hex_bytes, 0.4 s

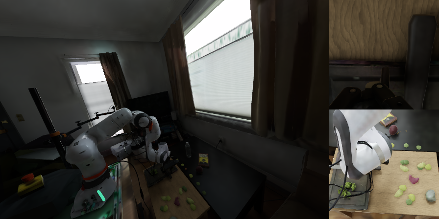R -113 831 760, 0 100 0, -90 0 -43, 55. Camera 885, -4 22 97, 98 18 0

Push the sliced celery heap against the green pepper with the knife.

7FE7FC80F80280180D66D
